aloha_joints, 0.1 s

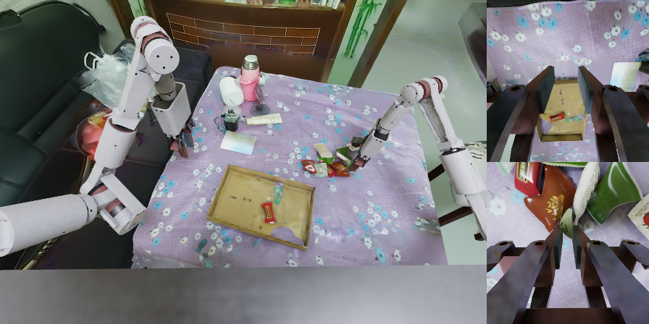R joints 140 -57 -120 -82 49 115 -37, 541 -401 38, 0 0 -100, 85 -52 0, 12. L joints -125 -103 132 -109 -24 141 -134, 498 145 197, 1 -1 -100, 96 -30 1, 30. Torso joints 502. Base. Head 0 57. Camera 117 1 716, 54 -2 -84, -1 -100 1
[-2.187, -1.799, 2.310, -1.902, -0.416, 2.454, -2.334, 0.38, 2.449, -0.988, -2.087, -1.429, 0.859, 2.000, -0.650, 0.15, 0.502, 0.000, 0.000, 0.000, 0.000, 1.000]

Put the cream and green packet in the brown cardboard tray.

[-2.187, -1.799, 2.310, -1.902, -0.416, 2.454, -2.334, 0.39, 2.458, -0.987, -2.086, -1.432, 0.864, 2.021, -0.648, 0.10, 0.502, 0.000, 0.000, 0.000, 0.000, 0.999]
